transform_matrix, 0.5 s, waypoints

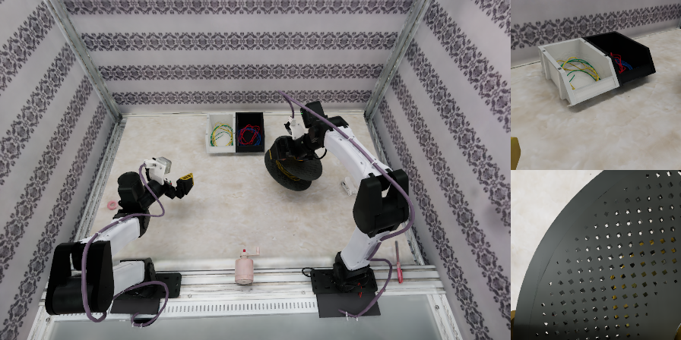R 364 -131 180, 24 51 -83, 28 -85 -44, 76. L 326 218 168, 82 -54 -20, -54 -84 4, 93. Camera -193 -11 916, 57 -3 -82, -3 -100 1
right matrix: 0.929 0.282 0.238 0.364 0.129 -0.853 0.505 -0.131 0.346 -0.439 -0.829 0.180; gripper: 0.076
left matrix: 0.189 -0.541 0.819 0.326 -0.072 -0.840 -0.538 0.218 0.979 0.043 -0.198 0.168; gripper: 0.093

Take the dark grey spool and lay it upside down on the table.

right matrix: 0.929 0.297 0.223 0.355 -0.033 -0.531 0.847 -0.093 0.369 -0.794 -0.483 0.229; gripper: 0.037
left matrix: 0.090 -0.793 0.603 0.286 -0.037 -0.607 -0.794 0.169 0.995 0.049 -0.083 0.195
